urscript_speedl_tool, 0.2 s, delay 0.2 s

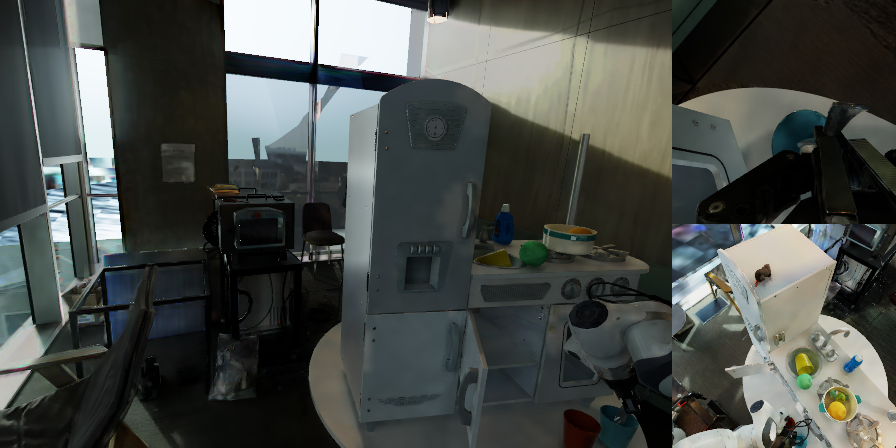R 730 570 714, 60 77 22, -24 44 -87, 8. Camera 282, 1 21 98, 100 -3 0

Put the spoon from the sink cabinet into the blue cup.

speedl(in_tool([-0.020, 0.013, 0.032, 0.02, -0.01, 0.02]), a=5)
rq_move(254)
